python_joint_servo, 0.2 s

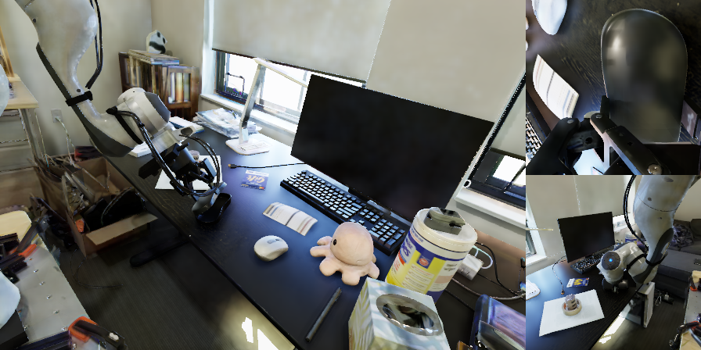R joints 72 45 -49 -135 -33 163 36, 508 63 56, 32 -59 -74, -36 65 -67, 67. Camera 68 -457 491, 71 53 -45, 65 -75 13
arm.servo_j([1.260, 0.784, -0.861, -2.357, -0.576, 2.848, 0.637])
arm.gripper.move(0.067)

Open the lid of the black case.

arm.servo_j([1.292, 0.852, -0.896, -2.317, -0.595, 2.844, 0.661])
arm.gripper.move(0.027)
